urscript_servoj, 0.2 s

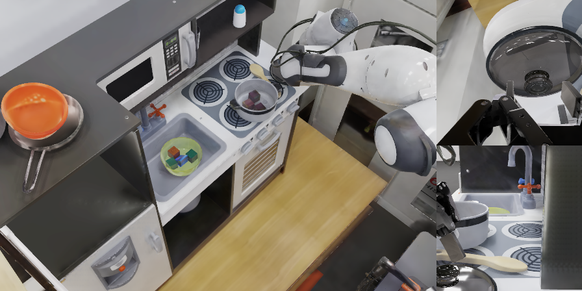R joints -25 59 -4 -72 16 161 -20, 764 -410 42, 47 -18 -87, 36 93 0, 57. Camera 226 446 1031, 40 -40 -82, -71 -71 0
servoj([-0.4435, 1.0326, -0.0672, -1.2624, 0.2846, 2.8016, -0.3544])
rq_move(94)

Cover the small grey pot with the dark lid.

servoj([-0.4340, 1.0359, -0.0789, -1.2591, 0.2811, 2.8013, -0.3413])
